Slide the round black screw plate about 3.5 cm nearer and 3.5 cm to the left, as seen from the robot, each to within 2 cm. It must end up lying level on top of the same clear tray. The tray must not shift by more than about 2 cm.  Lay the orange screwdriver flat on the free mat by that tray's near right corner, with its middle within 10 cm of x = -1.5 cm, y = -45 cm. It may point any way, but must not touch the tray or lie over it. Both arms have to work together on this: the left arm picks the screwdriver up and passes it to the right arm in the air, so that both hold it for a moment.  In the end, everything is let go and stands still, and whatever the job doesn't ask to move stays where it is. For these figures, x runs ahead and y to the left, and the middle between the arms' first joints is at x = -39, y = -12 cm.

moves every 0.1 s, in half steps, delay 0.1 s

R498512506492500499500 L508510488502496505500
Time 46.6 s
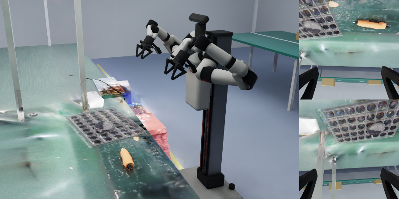C520 R483618760450582474537493407090e547617830 L523617648444581486531506405089e616617635

R495524513484500498500 L516518474505492510500
R492542523474500495500 L524530457508486513500
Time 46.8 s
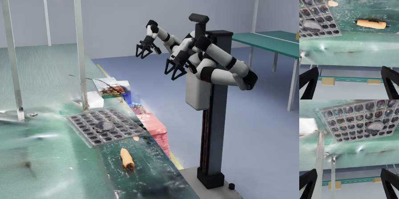C520 R483620760450581469537487408090e550619830 L524618646441579486532507406089e619620637

R490552522468498493500 L528540451512484515500
R484554516467500492500 L529546447513482517500
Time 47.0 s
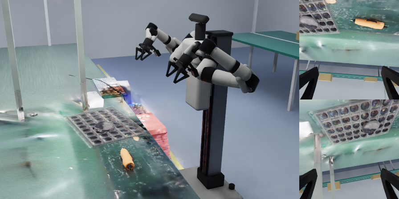C520 R482626762454579459537476411090e554625829 L526622642438577486536512408089e622625642

R480550508467500492500e514576473 L528546446514480520500e517588565
R475550498469498491500e500570470 L521544448514480520500e500588561
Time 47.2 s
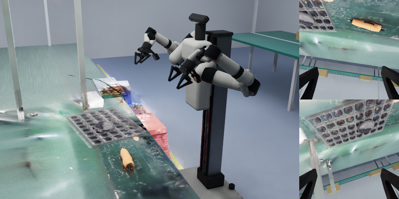C520 R480632763457575449536463414090e556631827 L529627637435575486541519411089e625633648

R469544491468500493500 L515542446514480520500
R466542482471500492500 L508544448515480518500
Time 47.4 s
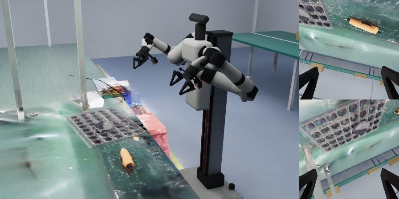C520 R477637762460571442535453419090e556638824 L530632632431571485545526414089e624641654

R466546477474500489500 L505548449516480516500
R461542471479502488500 L498548453516480516500
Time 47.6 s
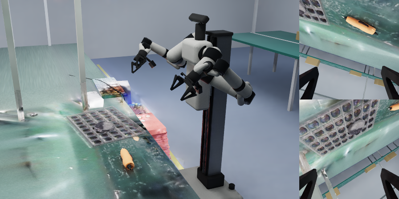C520 R475642759464567435533444424090e554642822 L531637627429568485549532419089e621648658

R457538472481504489500 L494550451518478515500
R456536468484504490495 L486550455519480513500
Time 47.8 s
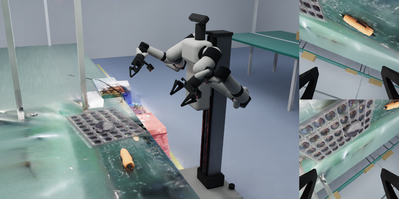C520 R471647756467564431530437428090e552645820 L529642623427566484552539424089e617654662

R454534467485504488495e468506493 L483550454519480511500
R454532462487504489489e465498496 L475550457518480509500
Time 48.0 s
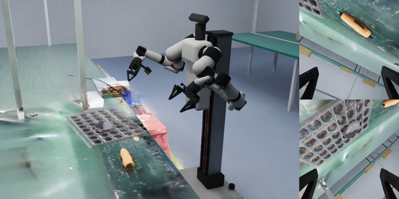C520 R467651752469561427526432432084e549646819 L527647619425565483555546430089e613658665

R454536462491504488492 L472552460518480509500e471522517
R457534459493504489489 L467550463519480507494e480516510
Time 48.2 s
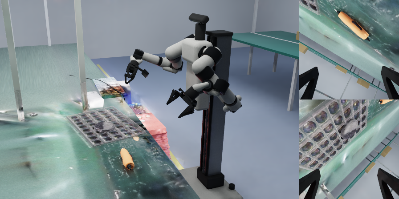C520 R463655748471560425521428434076e546646818 L524652615425564483558551436089e609660667

R455530461493506489493 L467552463520480503494
R453528458493506489488 L461552465520480498494
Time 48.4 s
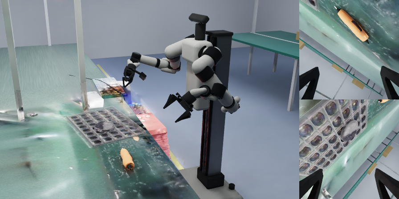C520 R459659744473560425517426435069e542646817 L520658613425564483560556443083e607662668

R453528458496506488493 L458548464518480498500
R454526456497506490489 L455546465516482497500
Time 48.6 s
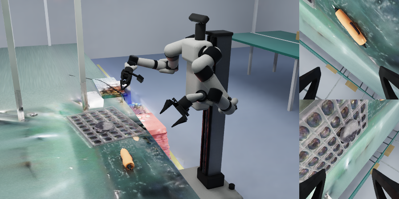C520 R456663739475560424512424437061e537646815 L515662610426565483563559450081e603663667

R452526455497508490493e456508468 L454548467517480495500
R453526454498508489488 L453544471515480493500
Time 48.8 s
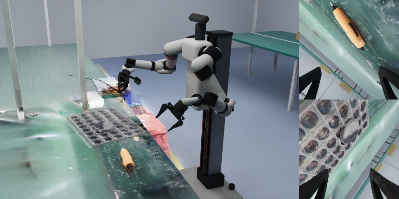C520 R451666735476559423507422438053e533647813 L510667608428567483567561457081e599664666

R453526454500508489493 L451544470516482491500e466500482
R452526455501508490488 L451544470515482488494e464496477
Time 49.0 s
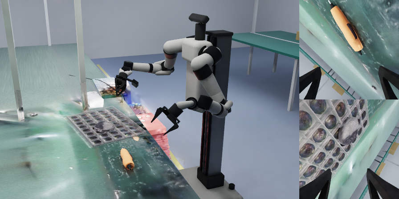C520 R447669730477560423502422438045e529647809 L505671606430570483570562464081e596664665

R453528454502510488493 L451544470514480484494
R455528452504510489488 L449538469512480483494
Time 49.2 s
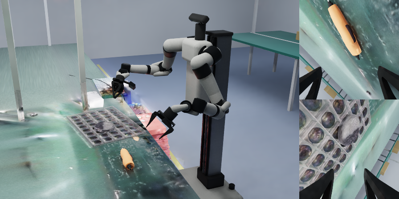C520 R443673726477561424496422438037e525648806 L500675604435574483575559472075e591664663

R455526452504510489493 L447536469512480483500
R455526452504512489489 L449536471514480479500
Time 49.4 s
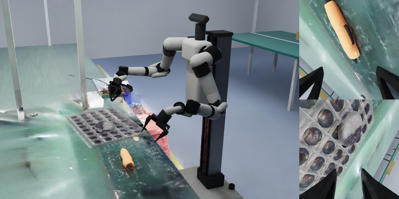C520 R439676722477563426490423437030e522648802 L494679601441579483580556478073e586663660

R456530450506512489493 L449536471512480477500
R459530449506512489488 L449532469511480476500
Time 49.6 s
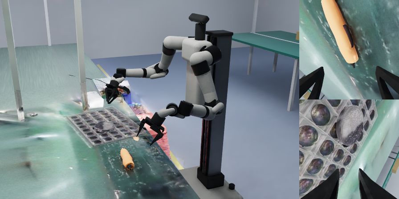C520 R435680717477565428484424437022e519648797 L489683599449584483586549486073e580661658

R459530449507512487493 L450530467509478474500
R459528449508512488490 L456526469508476471494
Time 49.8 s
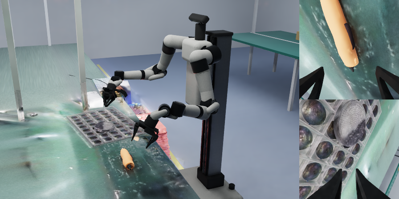C520 R431684713476568430477426436015e515649792 L484686596458589483591542494073e574659655

R459528447508512488494 L458522468507476468494e435454462
R460528445510514489489 L465518466505478468500e436446458
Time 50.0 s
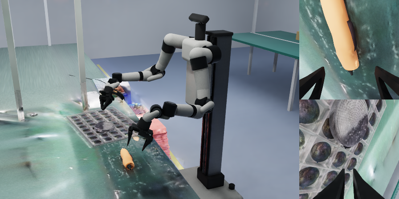C520 R427687709476571433471429436006e512648786 L479689594469593484595532502067e567655652

R463530449510516489495 L475514462501480466500
R479514465506508494500 L490502467499484478500
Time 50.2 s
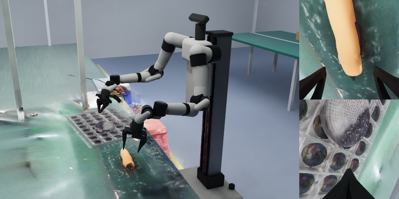C520 R423691704475574437464433435000e510647780 L476691591481597483597521508067e561650649

R483514471506506494500 L493498476499488485500
R479518476509510493500 L498508482500488483500
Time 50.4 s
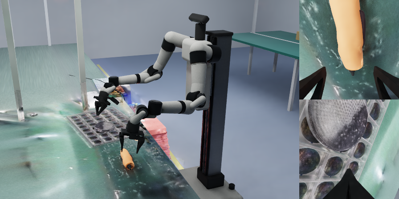C520 R421692702475575439461434435000e508647777 L475690588486597482598517511067e557646647

R481520470509510493500 L497512484500488481500
R489510471506504496500 L496504488500492487500e480468484
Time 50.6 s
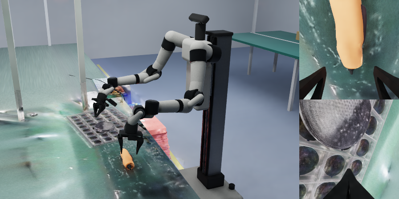C520 R419695700475577442456437435000e506645773 L475692587493598482598510515067e554643646

R488508479506504496500 L498498493499494496500e495480485
R489508483505504498500 L505502493
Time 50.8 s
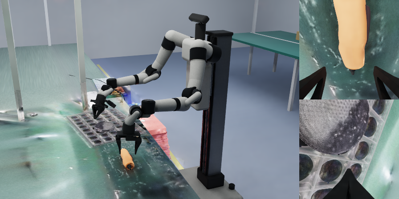C520 R418696698475579443454439436000e505644771 L473691588495598482598508515067e553641645

R491508484505504498500 L510506491
R493504485505504498500 L508508494
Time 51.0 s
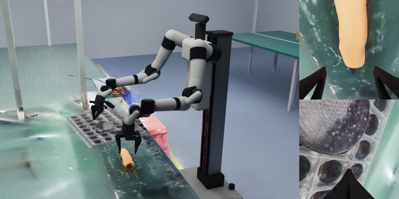C520 R417698698475580445452441435000e504644769 L473691587495598481598508516067e553640644

R495502485 L508506496
R495504485504502499500 L505506498
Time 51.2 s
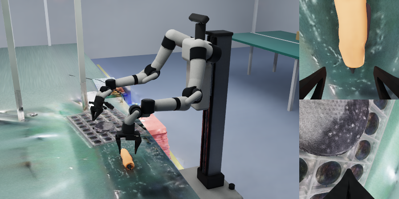C520 R416698697475580446451441436000e504643767 L474691587495598481598508517067e553640644

R494506487505502498500 L505504498
R496504488 Le508492488
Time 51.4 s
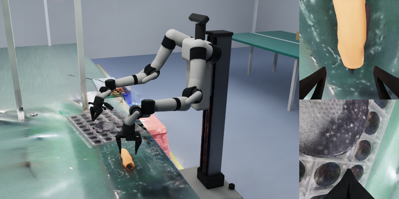C520 R416699696475581447449443436000e503642766 L474692587496598481598508517067e553640644

R498498489 Le508492490
R498494493
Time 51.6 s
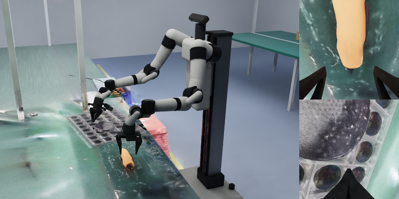C520 R416699695476582448449443435000e503642765 L475692586497598481598507518067e554640643

R499496496
R499498497 L495500502
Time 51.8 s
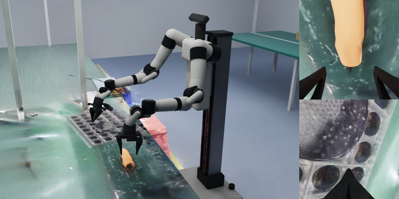C520 R416699695475582448449443435000e503642765 L475692586496598481598507518067e554640643

L496500505
R499496496
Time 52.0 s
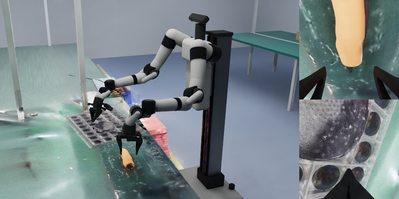C520 R416699695475582448449443435000e503641765 L475692586496598481598507518067e554640643

R499498496
hold
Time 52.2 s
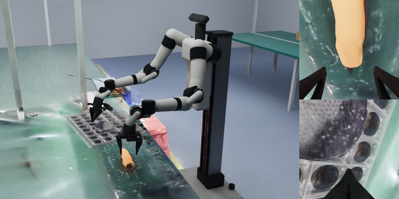C520 R415699695475582448449443435000e502641765 L475692586496598481598507518067e554640643

hold
hold
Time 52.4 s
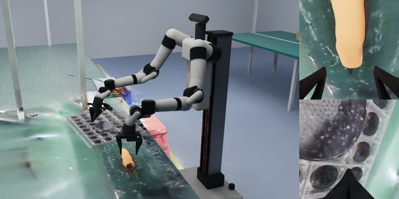C520 R415699695475582448449443435000e502641764 L475692586496598482598507518067e554640643

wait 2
R502516501 L499514497
R503532499 L499530497500496500500
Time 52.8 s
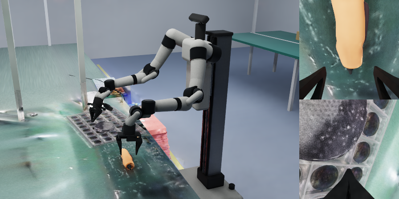C520 R415700695475582448449444435000e502641764 L474692587496598482598508518067e554639643

R503534499 L501544496
R501524496 L500546494499496497500
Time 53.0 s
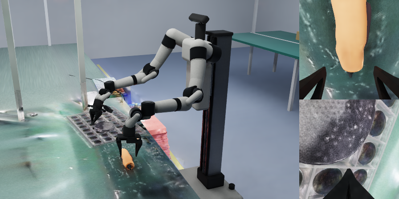C520 R416704695475582449449444435000e501640763 L475697586496598482598507520067e553639643

R506510494 L498546495
R517506493 L494540492
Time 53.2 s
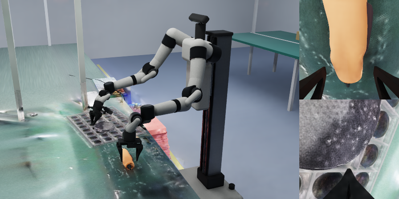C520 R415704694474582448450443435000e501640762 L475702586498598482598506520067e551638644

R528508493 L494528492
R532510492 L496518494
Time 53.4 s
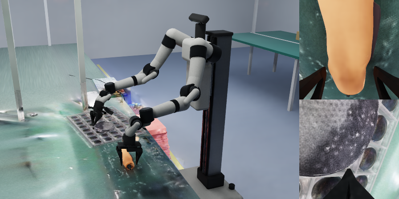C520 R417704693475581448450443435000e503642763 L475706585498598482598506521067e549636644

R535508491 L492504497499500502460
R538508490 L494498500499500502460
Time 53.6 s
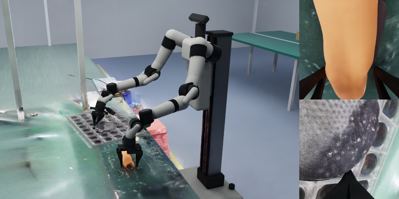C520 R420704692474581448450443435000e506645765 L475707584497598482597507522054e548635644

R540506489 L497498501500502500460
R539508491 L500502500500502500460
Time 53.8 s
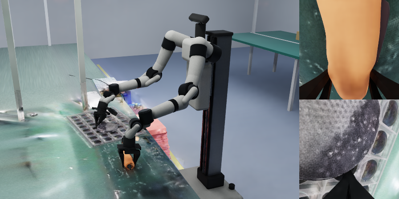C520 R424704690474581448450443435000e508648766 L474707584497598482597507521048e548635644

R534508493 L500500500500500500460
R532508494 L498498499498500499460
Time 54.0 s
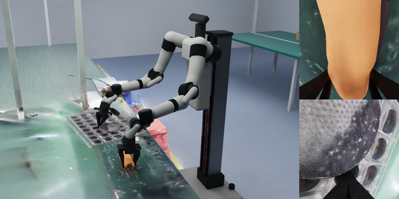C520 R427704689474581448450443435000e511650767 L474707584497598482597507521048e548635644

R523506495
R518504496
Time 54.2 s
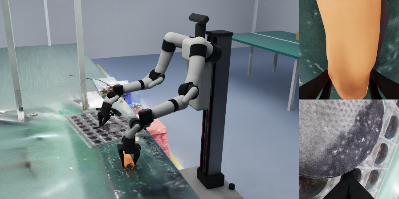C520 R428704688474581448450443435000e512652768 L474707584497598482597507521048e548635644

R514504496 L502488501
R511506498 L501476503
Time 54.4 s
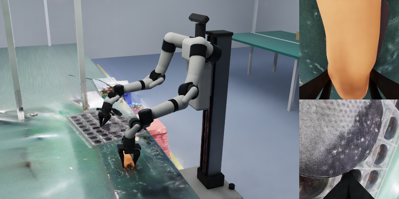C520 R429704688474581448450443435000e512652768 L474706585497598481598507521048e548636644

R508494503 L500454506500498500490
R506482506 L498436506
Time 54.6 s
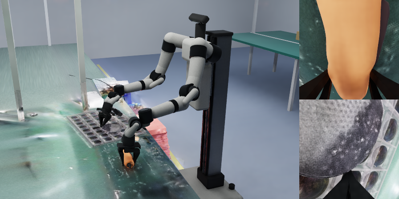C520 R430704688475582448450443435000e513652768 L474704587498598482598505520048e550638644

R506466513498504493500 L498428516499494502490
R503456520498506489500 L500434530499492502490
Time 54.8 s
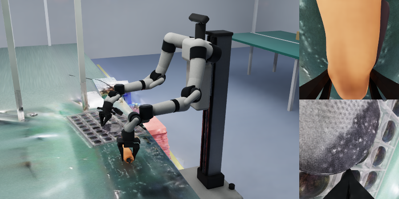C520 R431701688476582448449444435000e513653769 L474696588498598481597506522048e553641645

R507456528497508484500 L500450549501494503490e537524498
R507460534498510482500 L501460558502494501490e536520496
